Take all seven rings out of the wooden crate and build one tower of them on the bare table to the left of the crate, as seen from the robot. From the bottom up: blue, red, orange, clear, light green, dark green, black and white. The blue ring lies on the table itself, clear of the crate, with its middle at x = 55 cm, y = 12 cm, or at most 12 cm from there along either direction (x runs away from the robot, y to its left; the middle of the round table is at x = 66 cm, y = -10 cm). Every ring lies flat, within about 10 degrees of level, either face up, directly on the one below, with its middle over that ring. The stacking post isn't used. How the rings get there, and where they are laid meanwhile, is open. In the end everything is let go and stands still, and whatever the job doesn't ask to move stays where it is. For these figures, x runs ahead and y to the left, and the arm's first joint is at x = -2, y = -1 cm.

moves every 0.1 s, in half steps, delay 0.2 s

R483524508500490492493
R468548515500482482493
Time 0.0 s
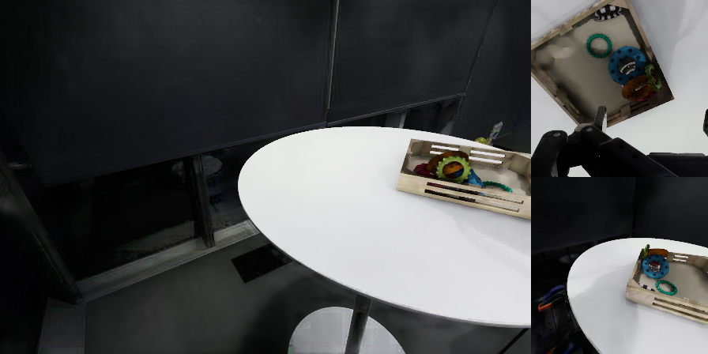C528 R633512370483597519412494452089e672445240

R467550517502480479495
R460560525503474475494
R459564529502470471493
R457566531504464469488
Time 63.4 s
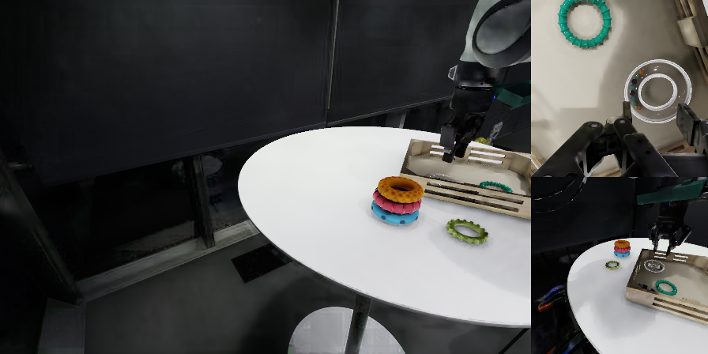C528 R616572397503600500413503451047e644450294

R506516511497496507500
R506514511499496506500
R506514511499496506500
R504514511499496506500
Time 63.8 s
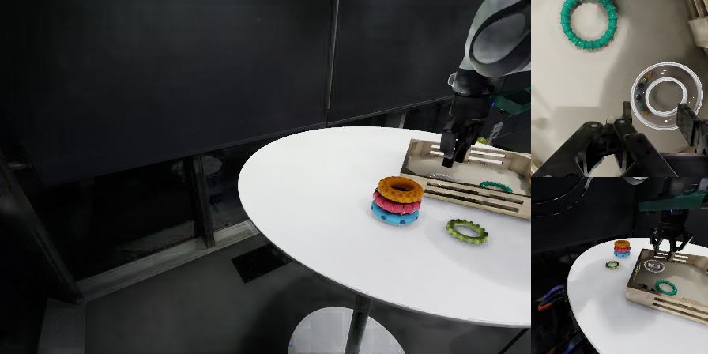C528 R618575398503600500413502451047e643451296

R504508507497498507500
R501504506497498507500
R499500506497498507500
R497498507499496506500
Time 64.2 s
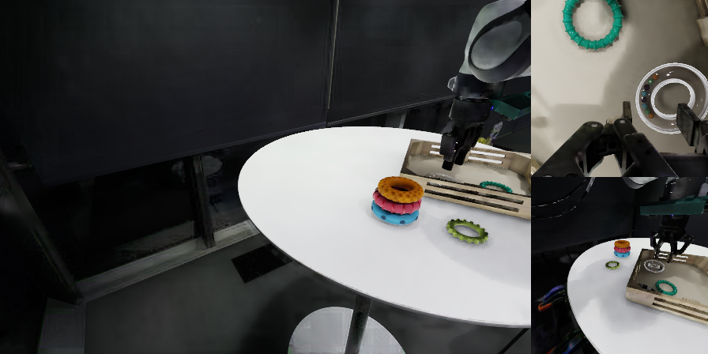C528 R619577399503600500413502451047e643451298

R497496505499496506500
R497498505499496506500
R499498504
hold
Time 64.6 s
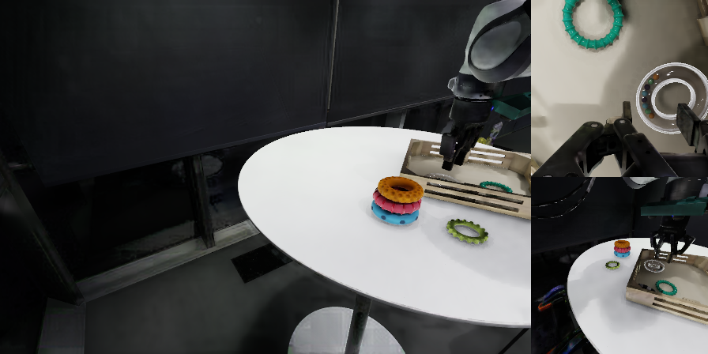C528 R619577399501600500413501450047e643451298

hold
R496500499
R495500497
R496500499
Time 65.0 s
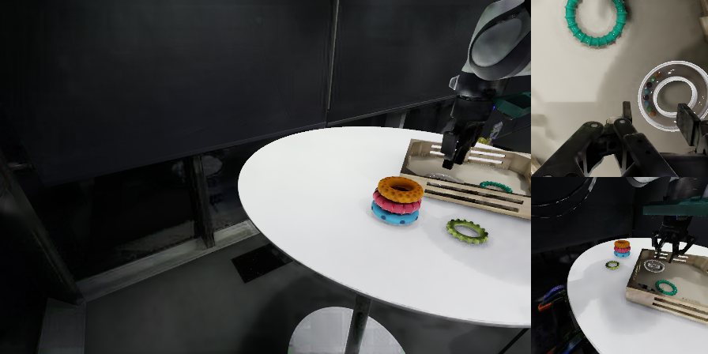C528 R619577400500600500414500449047e643452298

hold
hold
hold
hold
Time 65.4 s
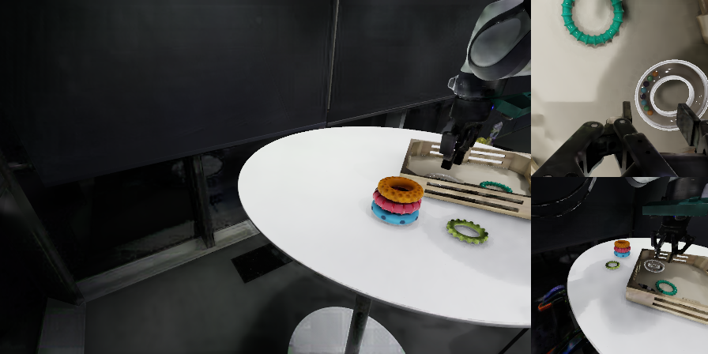C528 R618577400500600500414500449047e643452299

R502522500
R502546500
R502560502
R500568500
R500554500
R500538498
R500518498
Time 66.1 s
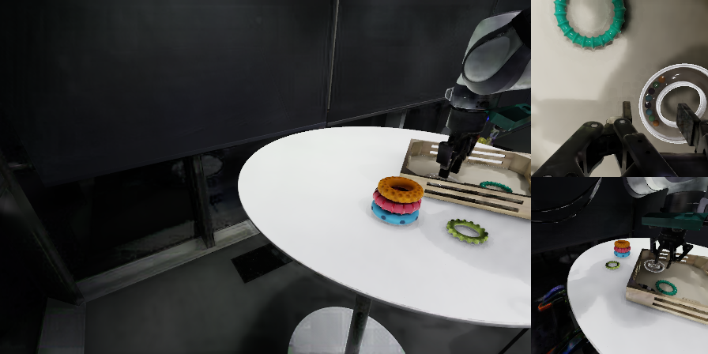C528 R619586400500600499414500450047e641454302

R500504498
R500498498502500500494
R500498498502500500494
R500498498502500500487
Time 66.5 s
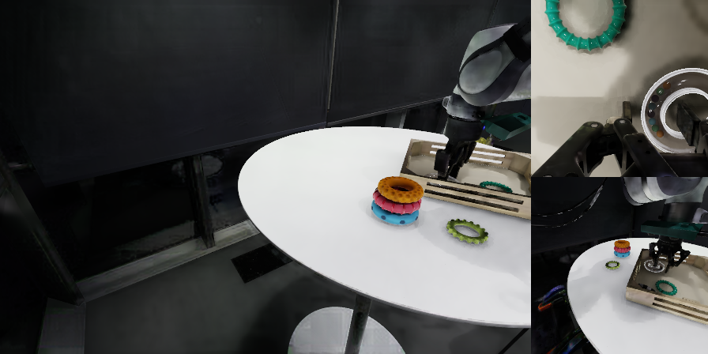C528 R619588400500600499414500450046e641456304

R501498496500500500491
R501498494500500500461
R501498494500500500468
R501498494500500500471
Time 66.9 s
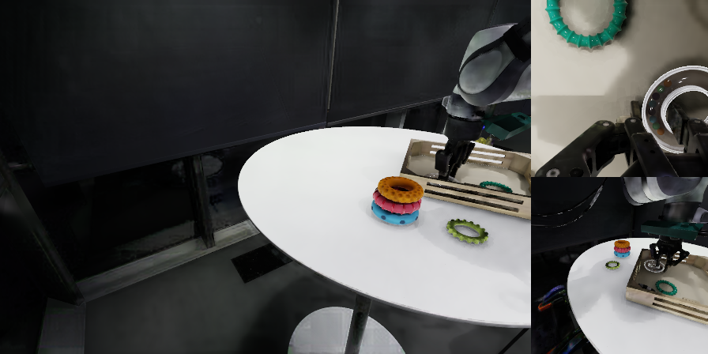C528 R618588400500600499414500450030e641456304

R501498496500500500477
R501498496500500500477
R501498496500500500477
R499482496
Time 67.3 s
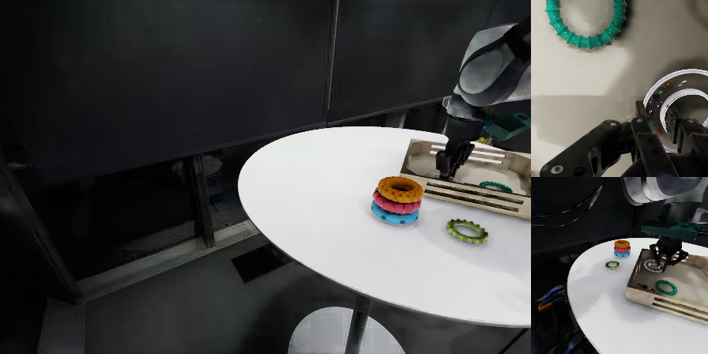C528 R619588400500600499414500450023e641455304

R500468498
R498432498
R497402495
R489368486
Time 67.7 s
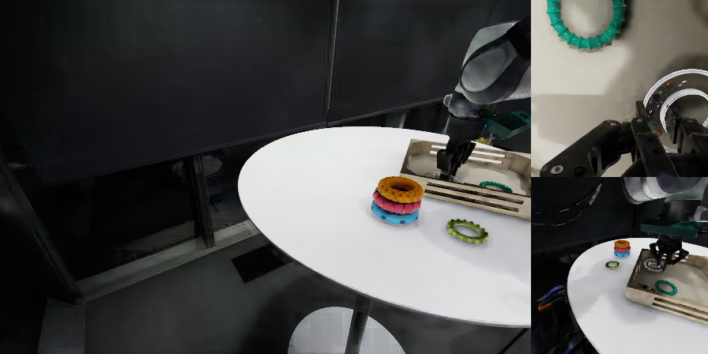C528 R618585400499600501414500450023e642454301

R484344481
R470336476
R463336469497502495490
R447350460496502493490
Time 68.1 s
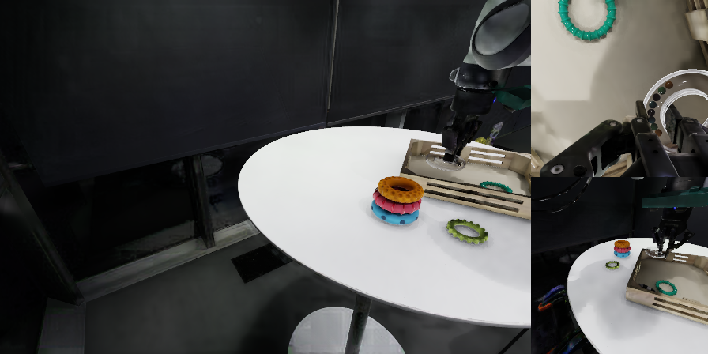C528 R615566398497600501414498448023e645449293

R435362452496504493490
R431394451498504492490
R431420453498504492490
R436440456498506492490
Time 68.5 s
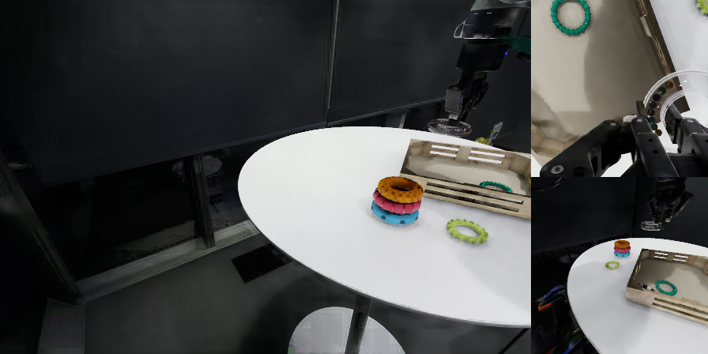C528 R605545391496600500415497448023e648445283

R457460470498506490490
R455480471498506490490
R448494468498506490490
R437502462498506492490
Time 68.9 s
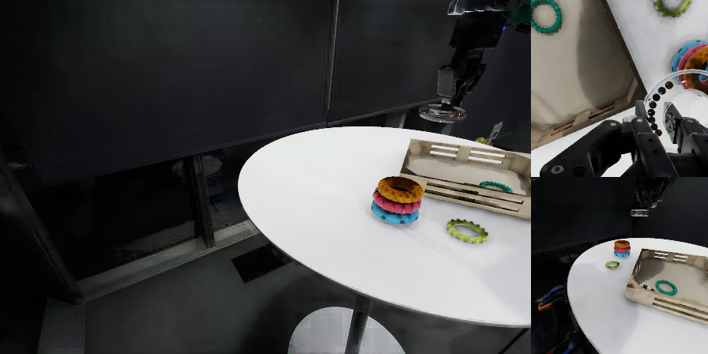C528 R595538385496600501415497448023e648443278

R450504467498504492490
R455526471498504492490
R462546473498506492490
R458564476498506492490
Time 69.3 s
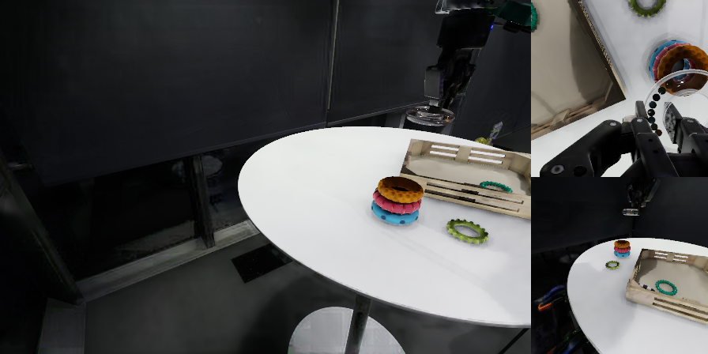C528 R585538378497600500415497447023e647443277

R465558487501506494490
R468570494503506493490
R476574501503506495490
R482578504503504495490
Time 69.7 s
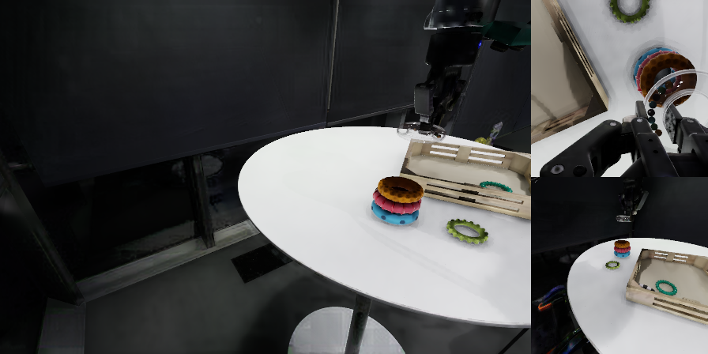C528 R579546373498600498415497448023e645444278

R485572505503504495490
R489554506503504495490
R491544508501504496490
R492536510501504496490
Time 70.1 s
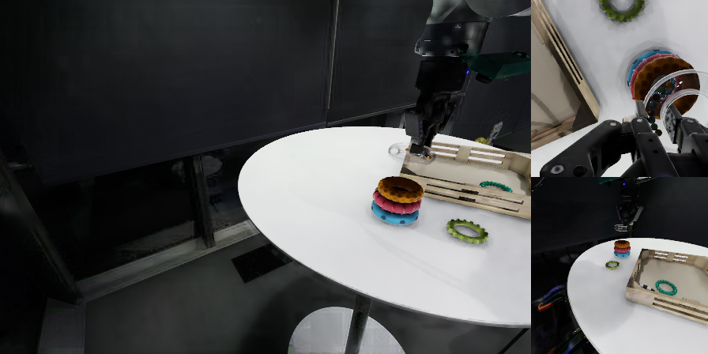C528 R577556372498600499415498448023e643445281

R494534511503504495490
R494532511503504495490
R494530511503504495490
R494528511503504495490
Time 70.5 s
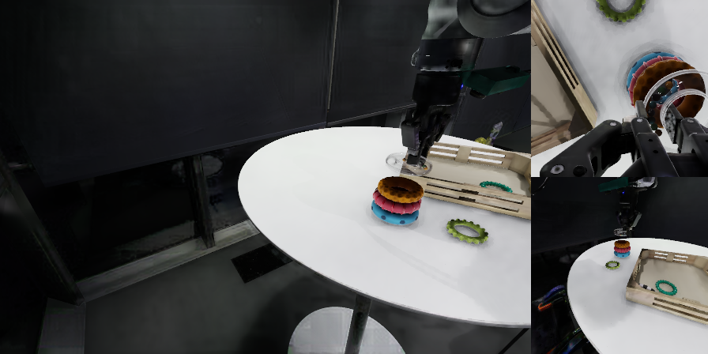C528 R577561372498600498415498448023e641445282

R494526511503504495490
R494526511501504496490
R494522511501504496490
R494516511503504495490
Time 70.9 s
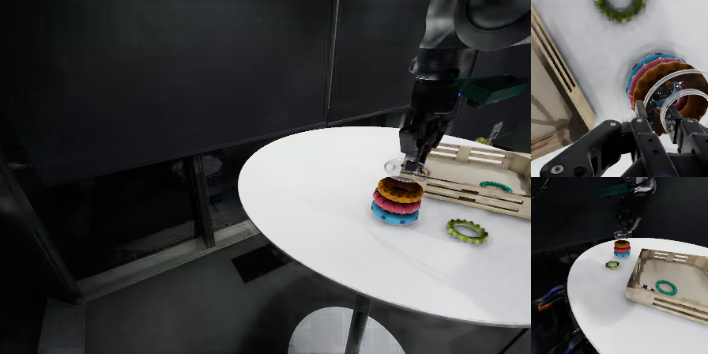C528 R577564371498600498415498448023e640446283

R495512513503504495490
R494508511504504497490
R496506511503504495490
R496506511501504496490
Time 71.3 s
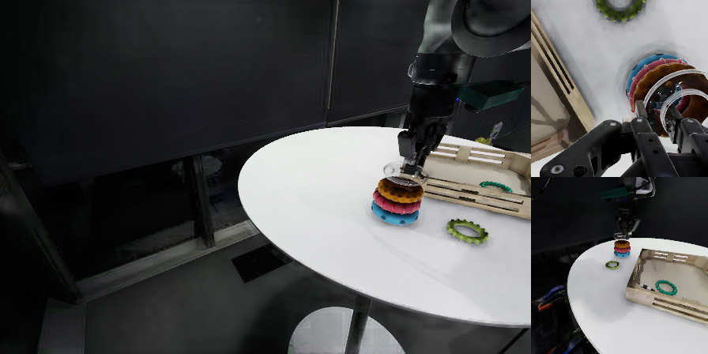C528 R576565372498600499415498448023e640446284

R496506511
R496504511
R496502511
R498500509
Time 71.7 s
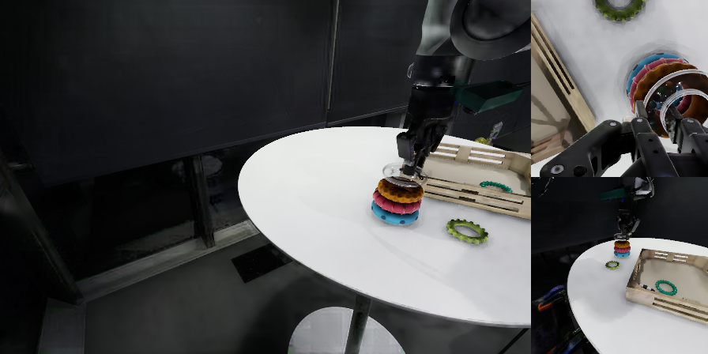C528 R576566372500600499414499449023e639447284

R499498506
hold
R504498499
R505498497
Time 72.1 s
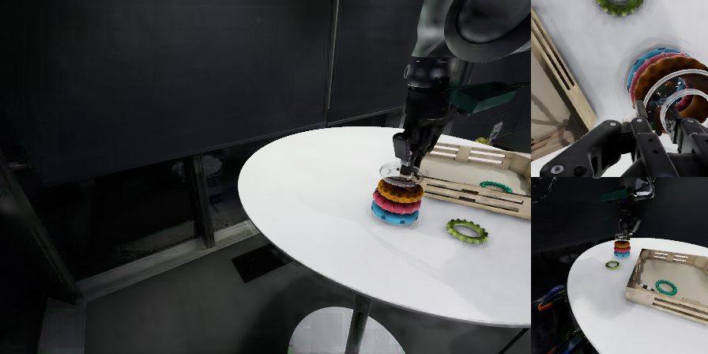C528 R575566373500600500414500449023e638447285

R505498495
R503498495
R503498493
R503498495
R503498495
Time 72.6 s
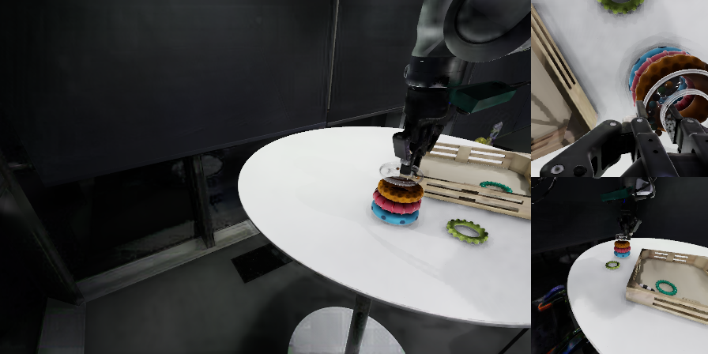C528 R576566374500600499414500449023e638447285

R502498498
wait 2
R502500498
R503504495
R503508495
R503512495
R503516495
R503518495
R502516498
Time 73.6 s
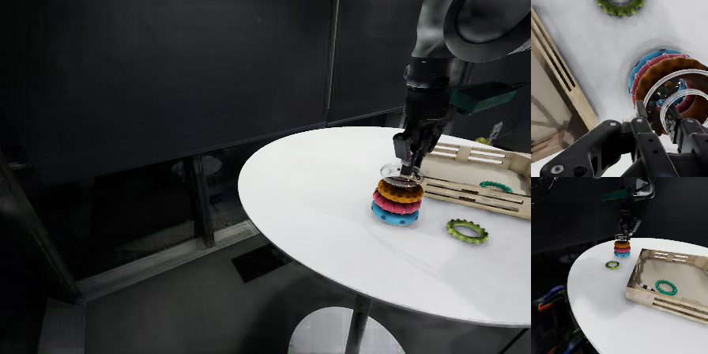C528 R576566373501600499414500449023e638447285

R500514500
R498512500
R498512502
R498510502502500502517
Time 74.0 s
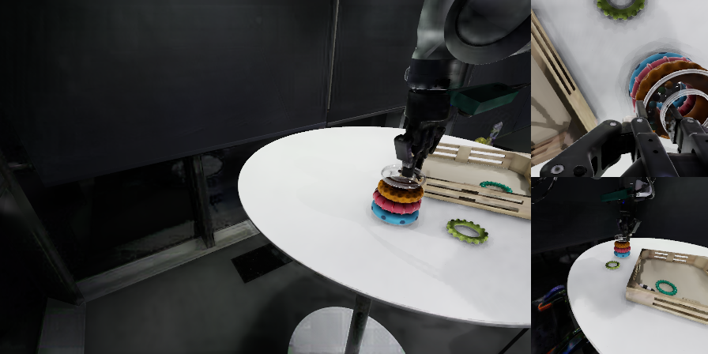C528 R576567372501600498414500449023e638447285

R498510502502500502517
R496508503502500502517
R498504502502500502509
R498484502
